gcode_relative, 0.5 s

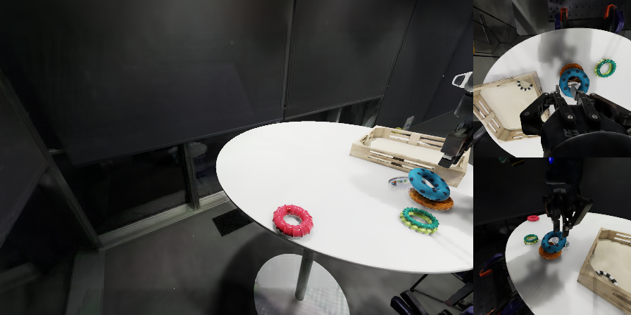R 381 -122 109, 3 -1 -100, 6 100 0, 34. Camera 282 555 372, 77 -42 -47, -50 -87 -4

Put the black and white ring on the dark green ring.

G91 G1 X15.7 Y-117.3 Z-9.8 A-0.1 B0.3 C8.3 S33.4
